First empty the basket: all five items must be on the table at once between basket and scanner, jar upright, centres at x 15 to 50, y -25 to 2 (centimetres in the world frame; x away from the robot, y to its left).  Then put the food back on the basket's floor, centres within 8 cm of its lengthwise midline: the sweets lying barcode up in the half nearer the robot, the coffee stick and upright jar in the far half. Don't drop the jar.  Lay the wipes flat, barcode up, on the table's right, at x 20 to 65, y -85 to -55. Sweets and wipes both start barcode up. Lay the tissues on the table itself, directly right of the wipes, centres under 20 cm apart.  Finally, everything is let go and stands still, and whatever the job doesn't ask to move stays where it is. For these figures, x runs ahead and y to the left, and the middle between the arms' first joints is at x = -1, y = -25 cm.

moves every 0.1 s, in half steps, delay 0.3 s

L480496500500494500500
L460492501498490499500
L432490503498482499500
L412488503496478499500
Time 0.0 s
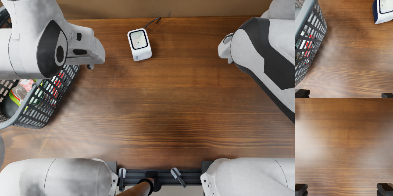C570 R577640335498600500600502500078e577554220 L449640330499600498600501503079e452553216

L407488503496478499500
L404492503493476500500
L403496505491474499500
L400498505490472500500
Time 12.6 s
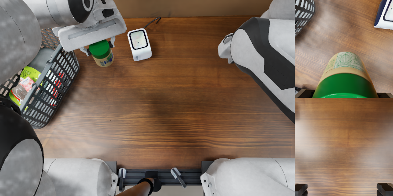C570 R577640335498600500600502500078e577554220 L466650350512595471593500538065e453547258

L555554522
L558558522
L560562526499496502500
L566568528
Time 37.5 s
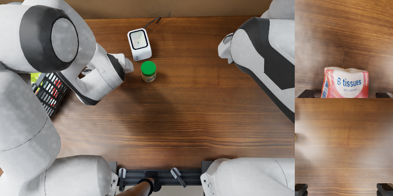C570 R577640335498600500600502500078e577554220 L464718358514598512597484516066e449571308

L497466498
L493444493
L493402483498496503500
L493368468493490507500
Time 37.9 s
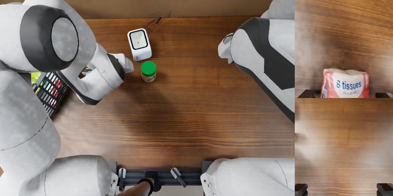C570 R577640335498600500600502500078e577554220 L464718359514598512597484516066e450571308

L496338458487482511500
L507366456490484507500
L509362445488480506500
L498362437486476510500
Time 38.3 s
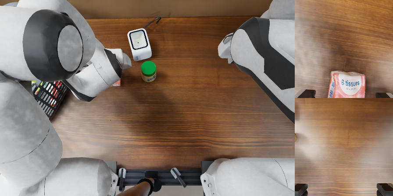C570 R577640335498600500600502500078e577554220 L462709360511599513598487517066e454565300

L485350435482470514500
L472338436481466516500
L463332434481462516500
L446338437482460519500
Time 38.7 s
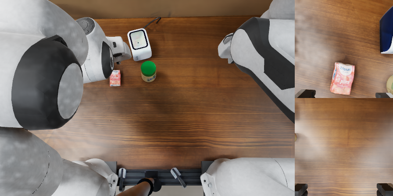C570 R577640335498600500600502500078e577554220 L463689358504599510597493525066e458553280

L432344444481458523500
L406360455483460524495
L391374464484464526495
L388406472487472522500
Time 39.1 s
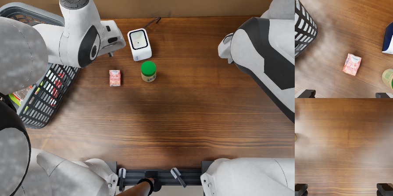C570 R577640335498600500600502500078e577554220 L458666353496600501592503540066e449547258

L391434477489476519500
L396454480490478517500
L422472481491484513500
L420480485491486513500
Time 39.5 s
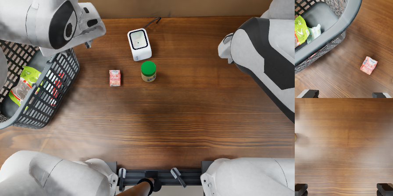C570 R577640335498600500600502500078e577554220 L444648350488599494584513552058e445547245

L412486489491486513500
L397488490490486515500
L413492492489490512500
L410502492487490511500
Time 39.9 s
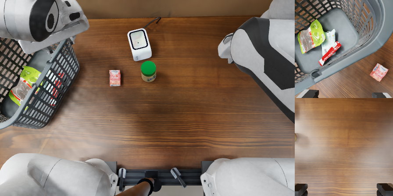C570 R577640335498600500600502500078e577554220 L432643350485598491580517557058e444547244

L407510495486490512500
L397516496485488514500
L415514496486490512500
L414524497486490512500
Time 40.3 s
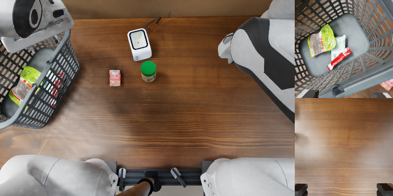C570 R577640335498600500600502500078e577554220 L421642350483598489576520561058e444547245

L412534499488490513500
L404542500488488513500
L420536502491492513500
L423546504491490513500
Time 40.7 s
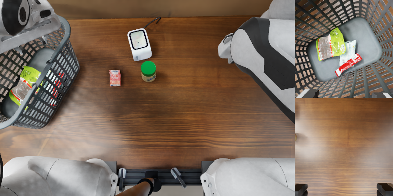C570 R577640335498600500600502500078e577554220 L411644350481597485573524564058e444547250

L425556505490490515500
L419566506490486515500
L432556503490488515500
L434562502490488515500
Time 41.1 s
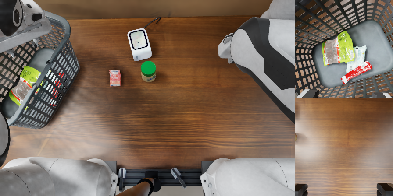C570 R577640335498600500600502500078e577554220 L401650351479596481569529566058e444547258

L438568505491486516500
L437576506490484517500
L446562503491486516500
L450568504491486516500
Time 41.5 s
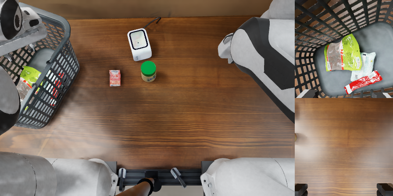C570 R577640335498600500600502500078e577554220 L392659352477594476565533568058e443549269

L455568505494486515500
L456566503494486515500
L459560503495486514500
L466546500495488511500
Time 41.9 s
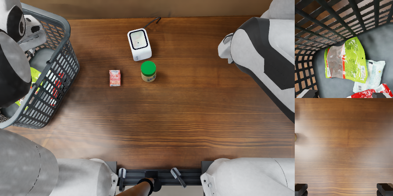C570 R577640335498600500600502500078e577554220 L386668352475593472561538569058e443552279

L470536501496488509500
L474530501497488510500
L478526499499488509500
L481524499499490509500
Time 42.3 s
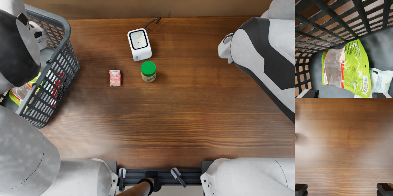C570 R577640335498600500600502500078e577554220 L382678353472591469558542570058e442557288

L482522497500490507500
L482520497500490507500
L482518497500490507500
L484516498498490506500
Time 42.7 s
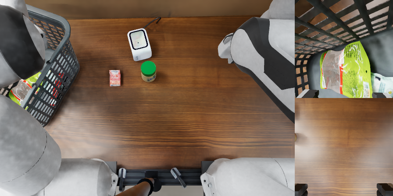C570 R577640335498600500600502500078e577554220 L381682354471590467556543571058e441559292

L487512498498490506500
L487506498500490507500
L488504496500492507500
L490500497501492506500
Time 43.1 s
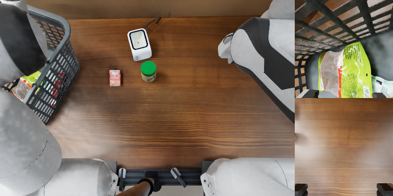C570 R577640335498600500600502500078e577554220 L380685354471590467555544571058e441561294

L491500496501492506500
L491500496501492506500
L491500496499494504500
L492500497
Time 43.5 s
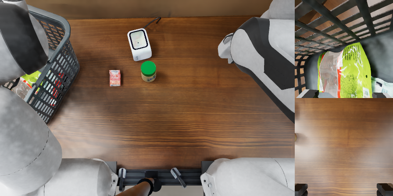C570 R577640335498600500600502500078e577554220 L379686354471590466554544572058e441561295

L494500498
hold
hold
hold
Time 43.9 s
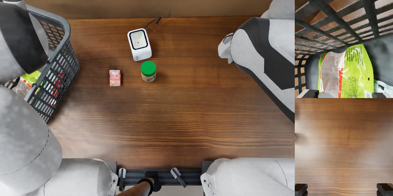C570 R577640335498600500600502500078e577554220 L378686353471589466551545573058e441561295

hold
hold
hold
hold
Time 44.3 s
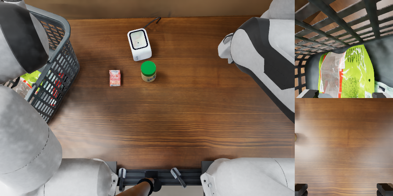C570 R577640335498600500600502500078e577554220 L378686354470589466551545574058e441562296

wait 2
L499520504498498499500
L499542512499496494500
L498568520500494493500
L497582528503492490500
L495584531504494488500
